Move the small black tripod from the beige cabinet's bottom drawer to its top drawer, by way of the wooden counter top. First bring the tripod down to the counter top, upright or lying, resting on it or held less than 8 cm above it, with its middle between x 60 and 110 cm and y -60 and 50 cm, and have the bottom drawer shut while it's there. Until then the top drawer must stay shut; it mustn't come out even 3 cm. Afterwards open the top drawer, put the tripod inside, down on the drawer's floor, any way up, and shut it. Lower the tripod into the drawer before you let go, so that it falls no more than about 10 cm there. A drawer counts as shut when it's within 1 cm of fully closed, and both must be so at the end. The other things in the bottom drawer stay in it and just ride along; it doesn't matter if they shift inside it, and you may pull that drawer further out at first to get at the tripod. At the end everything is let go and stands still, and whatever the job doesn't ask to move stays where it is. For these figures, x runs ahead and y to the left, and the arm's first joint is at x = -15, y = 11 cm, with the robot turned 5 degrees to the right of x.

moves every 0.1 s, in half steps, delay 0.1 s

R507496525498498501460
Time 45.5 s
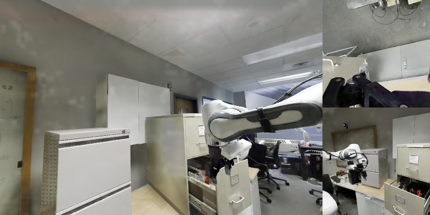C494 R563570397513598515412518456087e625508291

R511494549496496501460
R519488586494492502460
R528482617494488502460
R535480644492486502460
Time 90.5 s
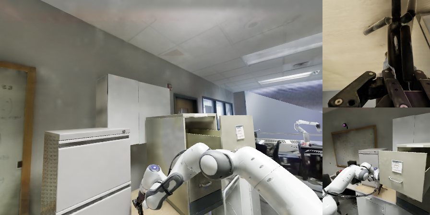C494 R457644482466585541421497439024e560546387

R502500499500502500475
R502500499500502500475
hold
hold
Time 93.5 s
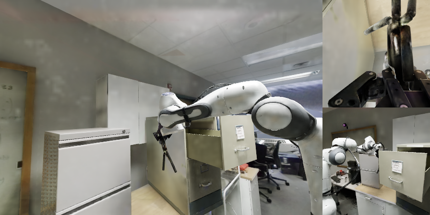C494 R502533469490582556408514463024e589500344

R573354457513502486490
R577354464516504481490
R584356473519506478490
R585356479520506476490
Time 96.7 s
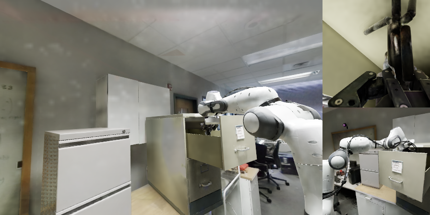C494 R591532512503585553400498508024e599505360

R480498501501488502490
R480498501501488502490
R480498501501488502490
R480498501501488502490
R480498501501488502490
R482498501501490504490
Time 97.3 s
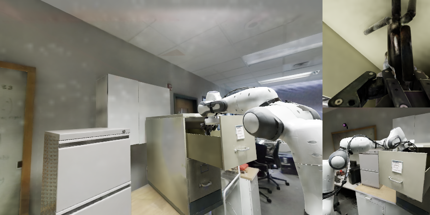C494 R590532512501585552400498506024e599505361

R488498501501494502490
R496498501
hold
R502498501
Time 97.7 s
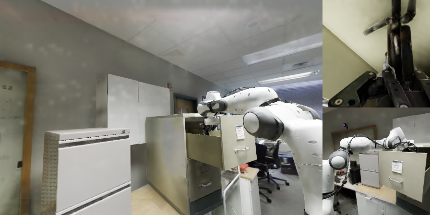C494 R588532512499585553400497503024e599505361

R502498501
hold
hold
hold
R501498502500500500537
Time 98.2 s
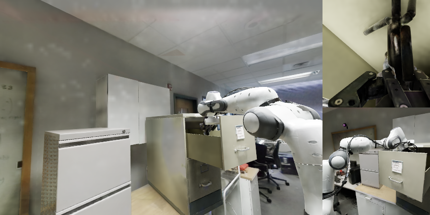C494 R588532512499585553400497503024e600505361

R501498502500500500537
R501498502500500500537
R500502500500500500529
R502480485499498502520
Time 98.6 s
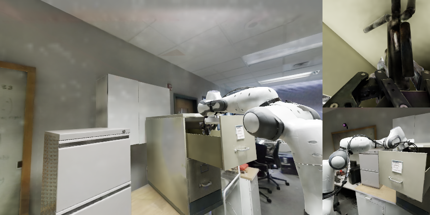C494 R588530512499584554400497503050e600505360

R505454472499498504511
R511426456500496506500
R517410439498494507500
R538406425496494507500
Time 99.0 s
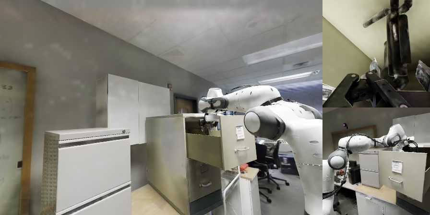C494 R589523511497583556400495502061e600504359

R555408419496494509500
R577416411496494509500
R590422405498494507500
R598430397498494507500
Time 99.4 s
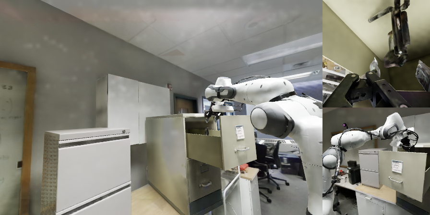C494 R599506500491581557401490498061e603501352

R599436390497494505500
R597446384499494504500
R596454381499494504500
R596468374500494506460
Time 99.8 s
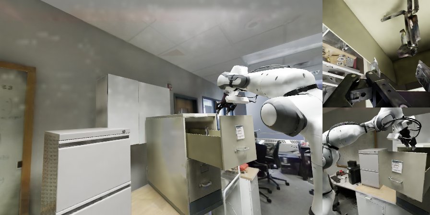C494 R614493486488579560401488496061e607499342

R598478372500496506460
R594498375500496508460
R589514378500496508460
R580540391498494509460
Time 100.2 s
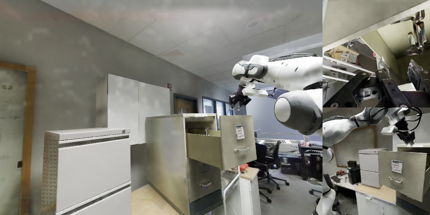C494 R630486470486577562401487494030e609497331

R575558401496494509470
R563582419494494510480
R554594433495494512489
R540600456497496511500
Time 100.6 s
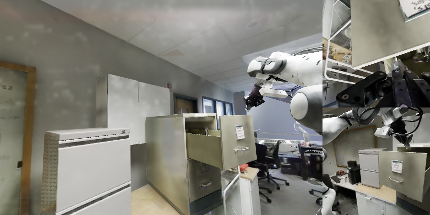C494 R641491460483577562401485492001e610497322

R531598475498496509500
R513588501500498508500
R499576519502498508500
R487558528502498506500
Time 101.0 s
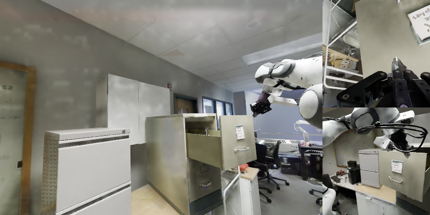C494 R645504458479576561402481491000e611497317

R482542532
R479528531
R481520530501500504500
R485516527
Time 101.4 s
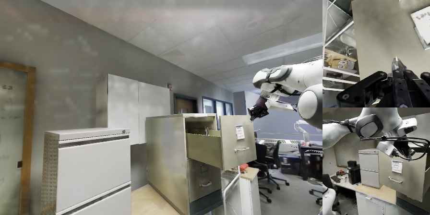C494 R643508462478576562403480489000e611497318

R486514525
R486512525
R485510529501502502500
R475510544
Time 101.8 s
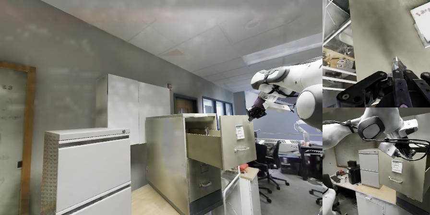C494 R642508464478575562403480489000e611497319

R465510561503502503500
R451510588
R437510611505502505500
R421510638505502505500
R410510657506504507500
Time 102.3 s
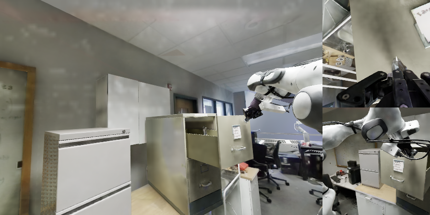C494 R638508471478574564402481488000e610497324

R404508671508504506500
R399508679508504506500
R398508681508504506500
R398508681507504504500
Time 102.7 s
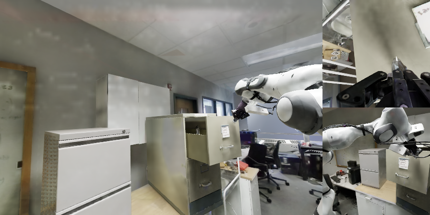C494 R627508490478571567403481487000e609498337

R401508676507504504500
R404508671509506504500
R413506659510506506500
R419506644510506506500
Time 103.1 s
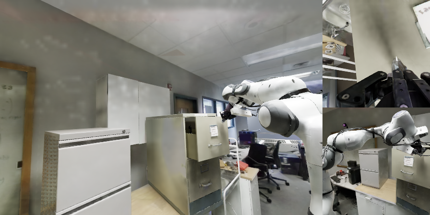C494 R616508510478568569403481487000e607501353

R434506622507504504500
R443506603507504504500
R454504583507504502500
R461504569505506503500
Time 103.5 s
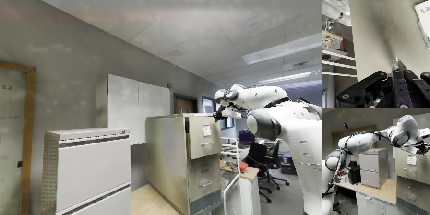C494 R610509522478566572403481487000e605506364

R464504558505506503500
R467502553505506503500
R466502551505504503500
R466502551505504503500
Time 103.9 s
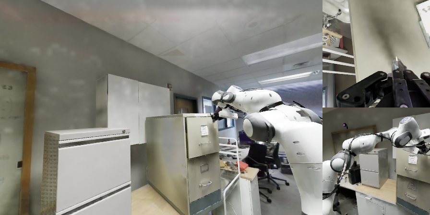C494 R607509526478565572403481487000e605509368

R466502551505504505500
R464502551505504505500
R464502551507504504500
R464502551507504504500
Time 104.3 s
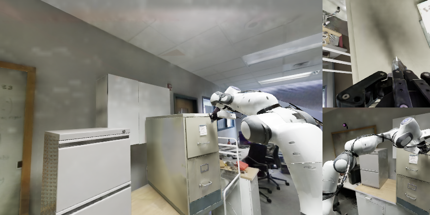C494 R606509530478565573403481487000e604511371

R466502544505504505500
R471502539505504505500
R474502534505504503500
R472504533503504503500
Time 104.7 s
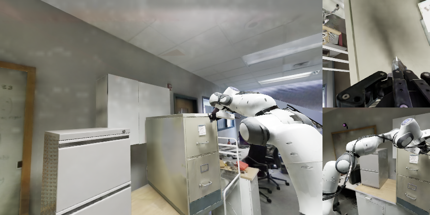C494 R605509531478564574403481487000e604512373

R472504533503504503500
R472504533503504503500
R472504533505504503500
R472504533505504503500
R479500516505504503500
R485498500505504503500
R498494471505504503540
R509490442503504503540
R516492415501502502540
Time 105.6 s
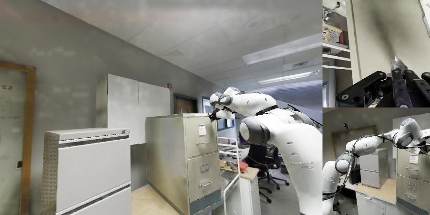C494 R606507531479562576402481488007e604511371

R521494395497498503540
R518502400496498501540
R513510411496498499540
R508518438496498499540
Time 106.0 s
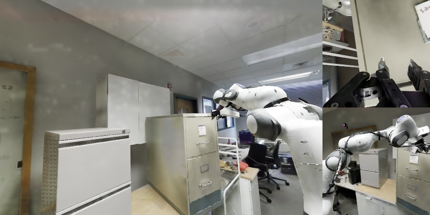C494 R610503520478561576403480488047e605505361

R501524458496500499540
R498524476496500499530
R495522483498500499522
R494518487497500497513
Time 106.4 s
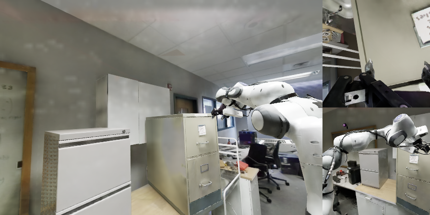C494 R611504516478561576403479488083e606502356

R494516487
R496512486
R501508489
R504504493
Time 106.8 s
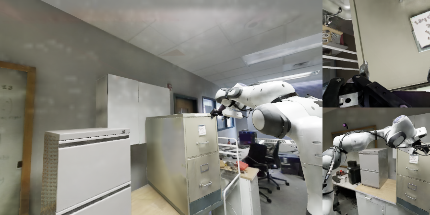C494 R610505516478562575403480488087e605502355

R505500496
hold
hold
hold
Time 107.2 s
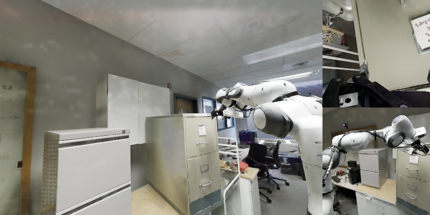C494 R611506514479562575403481488087e605502354

hold
hold
hold
hold
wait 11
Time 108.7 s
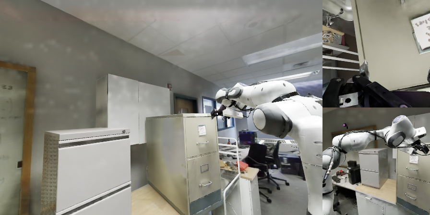C494 R610506515479562575403480489087e605502354

hold
hold
hold
hold
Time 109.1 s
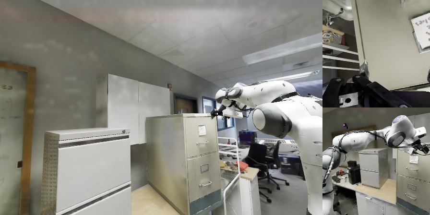C494 R610505515479562575403480489087e605502354

hold
hold
hold
hold
